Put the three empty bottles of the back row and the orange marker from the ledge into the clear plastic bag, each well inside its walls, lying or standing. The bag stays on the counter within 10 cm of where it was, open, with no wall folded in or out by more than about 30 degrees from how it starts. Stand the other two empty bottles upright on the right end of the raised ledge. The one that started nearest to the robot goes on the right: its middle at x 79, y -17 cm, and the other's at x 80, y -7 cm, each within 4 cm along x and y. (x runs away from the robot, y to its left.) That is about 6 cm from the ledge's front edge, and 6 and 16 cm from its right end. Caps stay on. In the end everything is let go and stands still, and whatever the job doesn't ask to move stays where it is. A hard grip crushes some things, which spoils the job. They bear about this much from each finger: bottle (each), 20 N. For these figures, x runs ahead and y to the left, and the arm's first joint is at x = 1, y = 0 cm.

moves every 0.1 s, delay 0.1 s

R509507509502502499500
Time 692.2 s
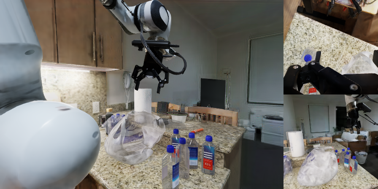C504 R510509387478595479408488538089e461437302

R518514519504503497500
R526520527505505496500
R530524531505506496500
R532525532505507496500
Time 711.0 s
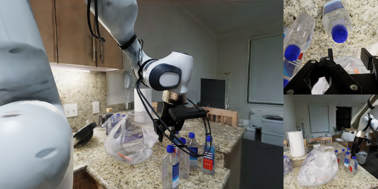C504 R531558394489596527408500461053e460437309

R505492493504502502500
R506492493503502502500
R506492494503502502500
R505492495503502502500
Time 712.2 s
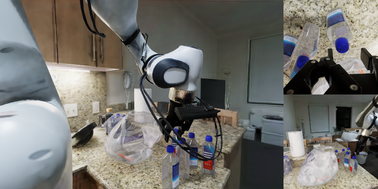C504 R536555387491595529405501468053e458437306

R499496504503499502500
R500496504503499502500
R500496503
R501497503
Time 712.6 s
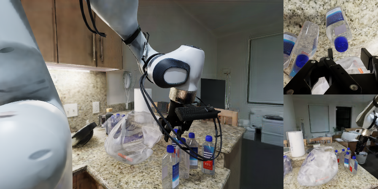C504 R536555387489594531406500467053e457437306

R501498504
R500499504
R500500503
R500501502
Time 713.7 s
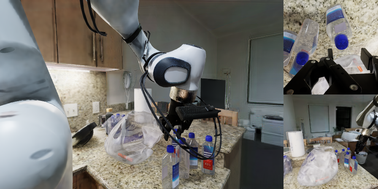C504 R536554388488594532406500466053e458437306

hold
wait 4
R499511503
R498522507
R497531510
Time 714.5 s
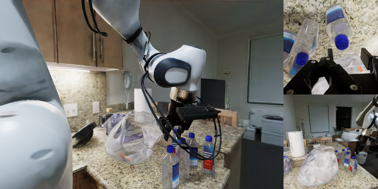C504 R536555388488594532406499466053e459437307

R497536511
R498532508
R499526505
R500516502
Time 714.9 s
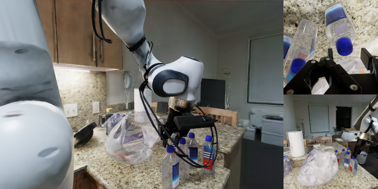C504 R535564391487594532406498467053e465437311

R500508501
R501503500
hold
hold
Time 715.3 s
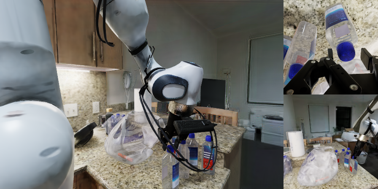C504 R535566392487594531406497467053e467437312

hold
R499501499500500498460
R499502498499500498460
R499502497499500499460
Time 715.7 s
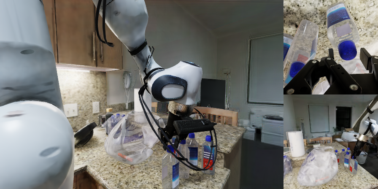C504 R535566392488594532406499467041e467437312

R499501497499501500460
R501483497500502500468
R501466497500504500470
R502445497500509500470
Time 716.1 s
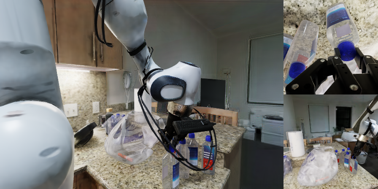C504 R535565392489594532406501467031e464437311

R502430497499514501470
R505421497498519501490
R508419497498522501490
R512424499497524501490
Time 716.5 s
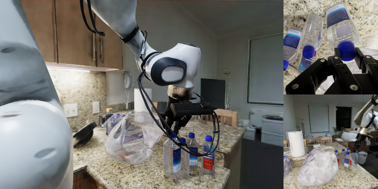C504 R537545393494593536402501482031e455437305

R516429501497525501490
R520440504496525502490
R523449506496524502490
R527458509496523502490
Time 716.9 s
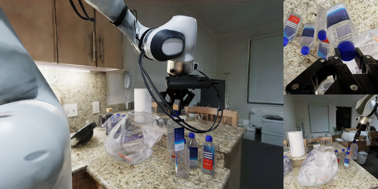C504 R541528395502593537400501503031e447438302

R531463511496522502490
R535468515496522503490
R539473518496522503490
R543479521497522504490
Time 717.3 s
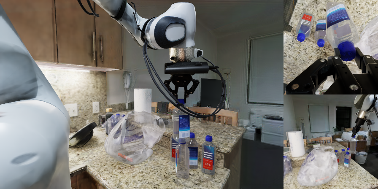C504 R550516399511593535404502526031e449438305

R545484523497522504490
R547489525497521503490
R549492527497521503490
R551496529497520502490
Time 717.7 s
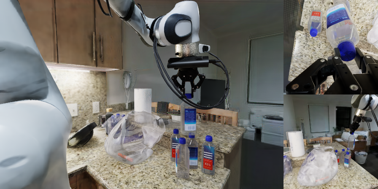C504 R560512406516594532410500545031e458437310

R552498530498519501490
R553500530498519501490
R553501530499519501490
R553502530499519501490
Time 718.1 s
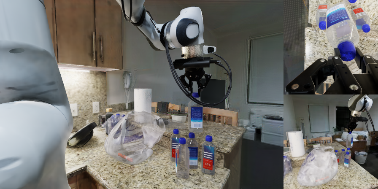C504 R571512412520594528418500557031e468438315

R553504530499518501490
R553506530499518501490
R553508531499518501490
R551510531499518501490
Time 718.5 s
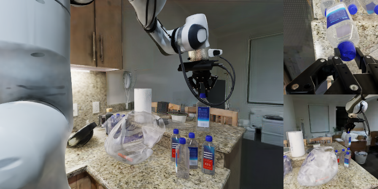C504 R585514421524594525430499571031e483442321

R550512530498518501490
R549516527497518501490
R549519525497518501490
R547523524497518500490
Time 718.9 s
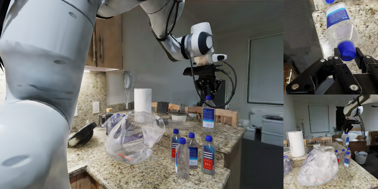C504 R596518429527594522441498581031e495448328

R546526522497517500490
R535519516497513500490
R531520512497511500490
R527519509496510499490
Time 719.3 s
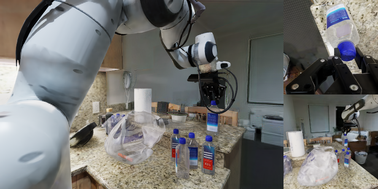C504 R605526435527594520450496587031e504456334

R525519507496510499490
R520514504496508498490
R516514503496506498490
R513512500496505498490
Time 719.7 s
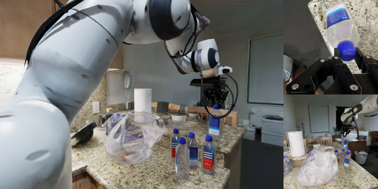C504 R608532437528594518454496589031e508460338

R512511499496505498490
R512510499496505498490
R512510500497505498490
R512510500497504497490
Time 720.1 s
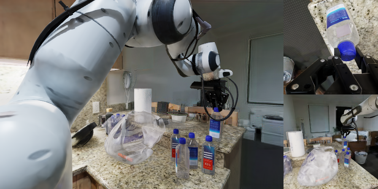C504 R609535437527595517455497589031e509462339

R511510500497504497490
R511509500497504497490
R511506500497504497490
R510503500497504497490
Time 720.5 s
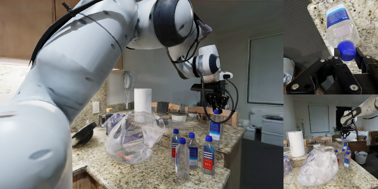C504 R610537438527595517456497590031e510463340

R510503499497504497490
R510503499497504497490
R510502499497503497490
R510502499497503497490
R508502500498503497490
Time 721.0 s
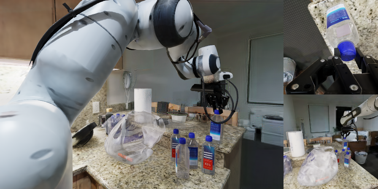C504 R610537438528595516457498590031e510463340

R505502500498502498490
R503502499
R501502498
R500502497
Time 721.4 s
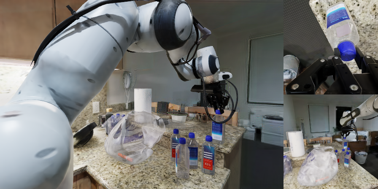C504 R612537438531594514459500591031e510464341

R499502497
R498502497
R498502498
R498502498
R498502498
R498502498
R498502498
R498501498500500501523
R498500498500500501523
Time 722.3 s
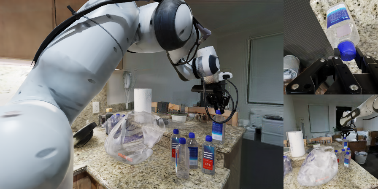C504 R612538438531594514459500591031e511465341

R498500498500500501523
R499496500501500500515
R495478500501500500507
R490463498502501500500
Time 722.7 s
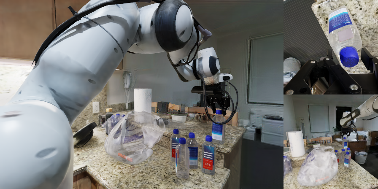C504 R612540436529595511459502591053e510464341

R483455495501507504500
R475451494501513508500
R470457495501518512500
R468465497502520514500
